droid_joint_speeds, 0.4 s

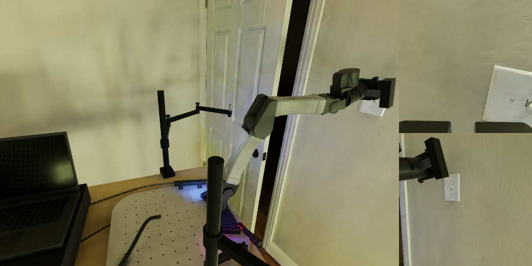R joints -7 112 112 14 -16 86, 589 13 468, 96 16 23, 25 -10 -96, 0. Camera -255 -542 607, 28 87 -42, 95 -30 0

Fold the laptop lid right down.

[0.09, -0.45, -0.24, -0.13, 0.05, -0.42, 1.00]
